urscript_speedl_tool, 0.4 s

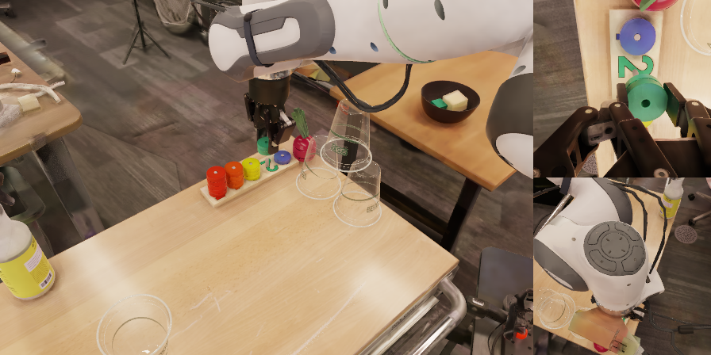R 2 545 667, -2 100 -1, 58 1 -81, 37. Camera 620, 0 69 72, 100 0 0

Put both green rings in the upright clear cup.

speedl(in_tool([0.002, 0.000, 0.003, 0.00, 0.00, 0.00]), a=5)
rq_move(181)
